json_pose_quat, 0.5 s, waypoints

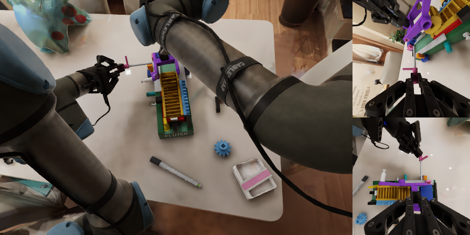R 613 192 194, -9 29 -95, 97 26 -1, 15. L 592 364 125, 79 -38 -48, -56 -14 -82, 16. Camera 84 12 758, 45 15 -88, 16 -98 -8
{"right": {"position": [0.613, 0.192, 0.194], "rotation": [0.126, -0.603, -0.782, -0.090], "gripper": 0.015}, "left": {"position": [0.592, 0.364, 0.125], "rotation": [0.185, -0.584, 0.630, -0.477], "gripper": 0.016}}

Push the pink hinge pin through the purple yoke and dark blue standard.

{"right": {"position": [0.615, 0.186, 0.188], "rotation": [0.162, -0.598, -0.776, -0.116], "gripper": 0.000}, "left": {"position": [0.592, 0.365, 0.125], "rotation": [0.185, -0.584, 0.630, -0.478], "gripper": 0.000}}
